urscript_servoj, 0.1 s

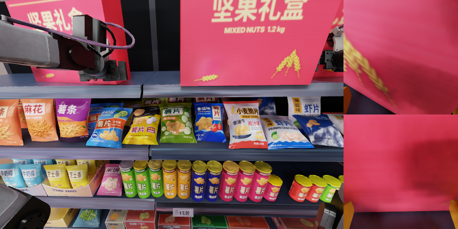R joints -38 106 101 -23 -35 -16, 474 -535 38, 92 0 -39, -1 -100 -1, 93. L joints -16 72 59 -5 -32 -8, 405 255 39, 92 28 -25, 29 -96 -2, 93. Camera -132 -7 111, 91 5 -40, 4 -100 -2
servoj([-0.6652, 1.8544, 1.7633, -0.3967, -0.6074, -0.2831]) # right
rq_move(0) # right
servoj([-0.2809, 1.2649, 1.0378, -0.0794, -0.5589, -0.1449]) # left
rq_move(0) # left

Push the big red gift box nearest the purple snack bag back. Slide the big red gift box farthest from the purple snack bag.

servoj([-0.2837, 1.2577, 1.0412, -0.0777, -0.5629, -0.1557]) # left
